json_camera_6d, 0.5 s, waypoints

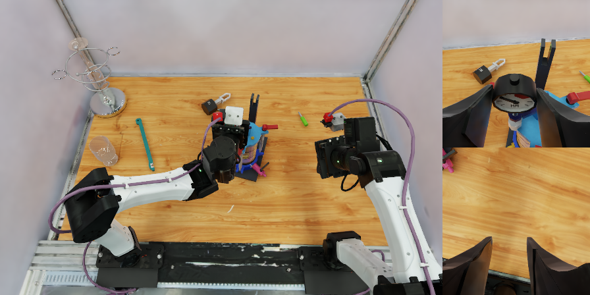R 299 54 842, -12 -7 99, 97 -22 11, 39. L 34 -78 843, 15 -85 50, 99 12 -9, 44. Camera 962, -2 -50 -86
{"right": {"position": [0.299, 0.054, 0.842], "rotation": [-0.215, -0.972, -0.091, 0.969, -0.224, 0.106], "gripper": 0.039}, "left": {"position": [0.034, -0.078, 0.843], "rotation": [-0.017, -0.505, -0.863, 0.988, 0.122, -0.091], "gripper": 0.044}}

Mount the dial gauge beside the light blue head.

{"right": {"position": [0.299, 0.055, 0.843], "rotation": [-0.211, -0.973, -0.094, 0.970, -0.220, 0.105], "gripper": 0.039}, "left": {"position": [0.034, -0.076, 0.851], "rotation": [-0.005, -0.510, -0.860, 0.989, 0.127, -0.081], "gripper": 0.000}}
